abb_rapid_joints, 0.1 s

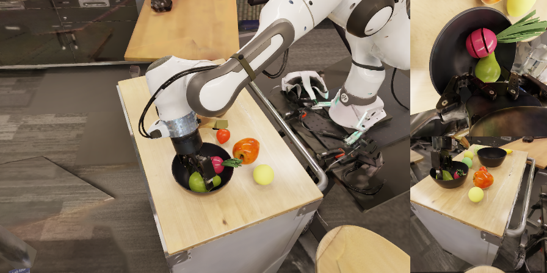R joints 11 40 -9 -81 34 111 -28, 687 155 33, -11 43 -90, -24 86 45, 80. Camera 843 557 728, -25 -60 -76, -92 38 0
MoveAbsJ [10.7,39.5,-8.6,-81.3,34.2,111.3,-27.8], vmax, fine, tool0;
g_MoveTo 79.9;

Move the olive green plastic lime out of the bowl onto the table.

MoveAbsJ [10.6,39.6,-8.7,-81.1,34.2,110.8,-27.8], vmax, fine, tool0;
g_MoveTo 76.0;
